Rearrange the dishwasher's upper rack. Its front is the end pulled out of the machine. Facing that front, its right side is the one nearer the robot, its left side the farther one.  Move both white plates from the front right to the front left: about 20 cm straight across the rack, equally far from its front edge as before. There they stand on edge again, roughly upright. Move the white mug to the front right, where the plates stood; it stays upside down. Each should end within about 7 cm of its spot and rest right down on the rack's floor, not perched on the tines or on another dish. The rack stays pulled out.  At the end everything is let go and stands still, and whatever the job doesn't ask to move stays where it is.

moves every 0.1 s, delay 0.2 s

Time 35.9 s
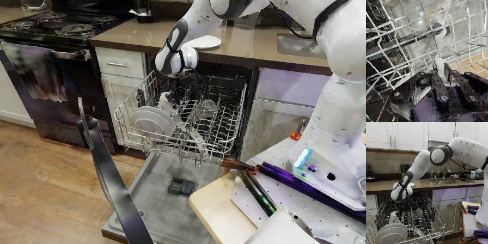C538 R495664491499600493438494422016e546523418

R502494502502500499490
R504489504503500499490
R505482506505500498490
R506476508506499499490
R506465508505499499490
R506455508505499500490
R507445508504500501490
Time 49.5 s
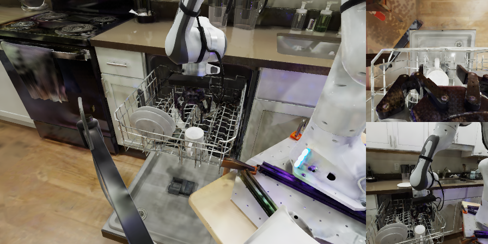C538 R513630417497596473405505530065e557471384

hold
hold
hold
hold
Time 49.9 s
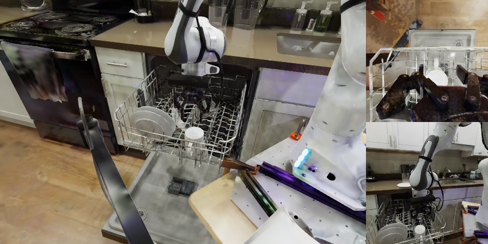C538 R512630417497596474405505530065e557471384

hold
hold
hold
hold
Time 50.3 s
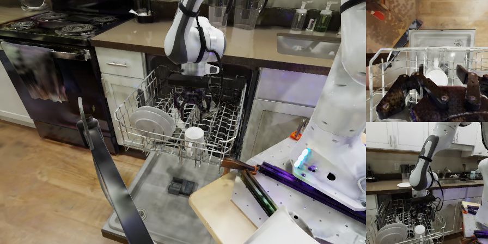C538 R512630417497596474405505530065e557471384

hold
hold
hold
hold
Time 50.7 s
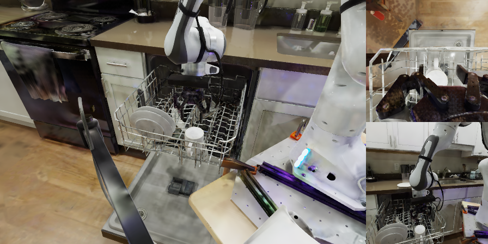C538 R512630417497596474405505530065e557471384

hold
hold
hold
hold
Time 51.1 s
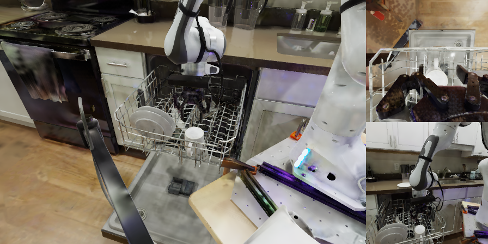C538 R512630417497596474405505530065e557471384

done
